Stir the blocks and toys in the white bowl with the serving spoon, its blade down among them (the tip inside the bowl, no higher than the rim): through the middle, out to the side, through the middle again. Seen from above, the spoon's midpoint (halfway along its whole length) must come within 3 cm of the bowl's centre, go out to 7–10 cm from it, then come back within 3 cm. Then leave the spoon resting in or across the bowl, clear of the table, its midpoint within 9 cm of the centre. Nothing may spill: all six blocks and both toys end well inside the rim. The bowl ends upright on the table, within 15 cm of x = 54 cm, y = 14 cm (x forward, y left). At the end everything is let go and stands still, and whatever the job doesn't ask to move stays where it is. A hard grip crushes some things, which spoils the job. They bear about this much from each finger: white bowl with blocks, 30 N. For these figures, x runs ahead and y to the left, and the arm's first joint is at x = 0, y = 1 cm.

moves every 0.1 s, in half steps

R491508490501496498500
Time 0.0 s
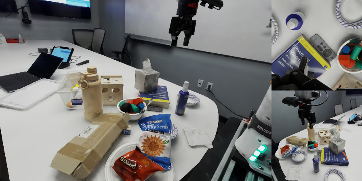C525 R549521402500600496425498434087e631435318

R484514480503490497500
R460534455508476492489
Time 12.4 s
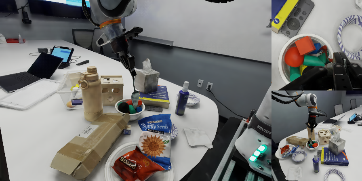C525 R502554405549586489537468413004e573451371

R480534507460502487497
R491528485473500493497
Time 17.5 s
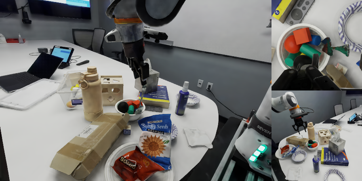C525 R509551383524594522544510411063e596433340

R489396474496498498528
R496422479495498496519
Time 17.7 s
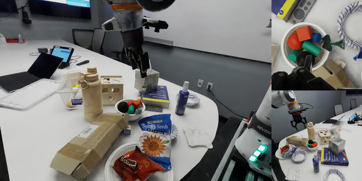C525 R507543382524594523544511411080e598432337

R501444483495498496511
R504470486493498497500
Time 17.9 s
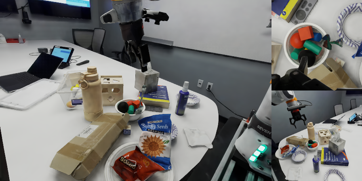C525 R507538381524594524544511411087e600432336

R505488489493498497500
R506498490493498497500
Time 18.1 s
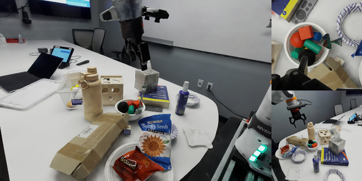C525 R507537381524594523544511411087e600432336

R508500492493498497500
R508500492493498497500
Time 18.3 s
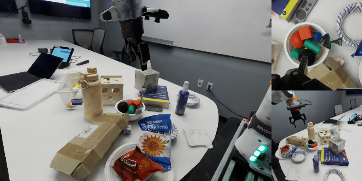C525 R507537381524594523544511411087e600432336

R508500492493498497500
R507498494494498498500
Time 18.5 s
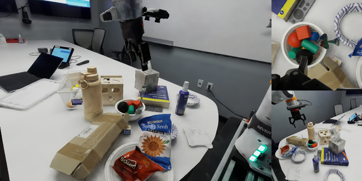C525 R507538380525595522545509411087e600432336

R503498499
hold
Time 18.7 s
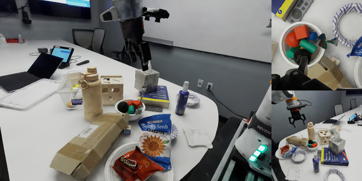C525 R507538380525595521545508411087e600432336

R501498503
hold
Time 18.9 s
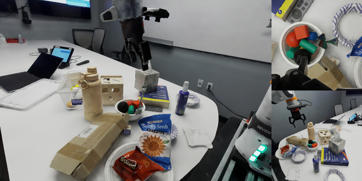C525 R507537380525595521545507411087e600432336

hold
hold
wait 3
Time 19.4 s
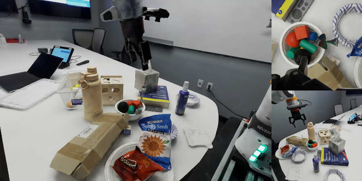C525 R507537380525595521545507411087e600432336

hold
hold
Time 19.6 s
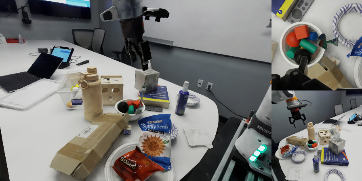C525 R507537380525595521545508411087e600432336

hold
hold
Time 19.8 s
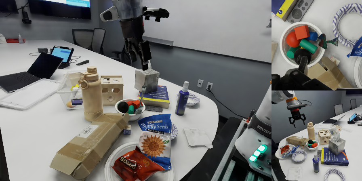C525 R507537380525595521545508411087e600432336

hold
hold
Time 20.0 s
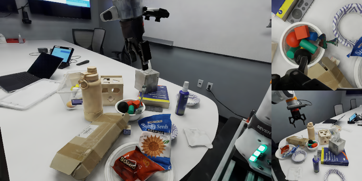C525 R507537380525595521545508411087e600432336

hold
hold
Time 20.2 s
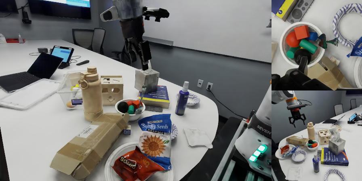C525 R507537380525595521545508411087e600432336

hold
hold
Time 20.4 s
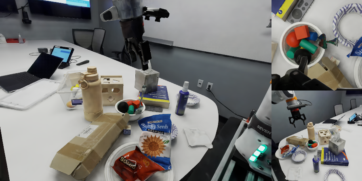C525 R507537380525595521545508411087e600432336

done
